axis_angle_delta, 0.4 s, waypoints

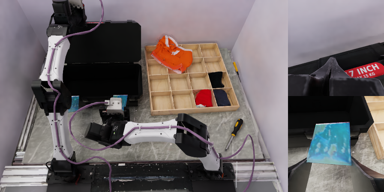R 239 103 146, 97 -6 -24, -5 -100 4, 65. L 643 260 319, 94 -23 -27, -24 -97 -3, 0. Camera -180 16 949, 52 -3 -85, -2 -100 2

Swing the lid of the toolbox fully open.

right position: 0.3 0.0 0.0; rotation: 0.96 0.09 -0.26 1.7; gripper: 5.4
left position: -0.8 -0.1 1.1; rotation: -0.97 0.19 -0.15 1.3
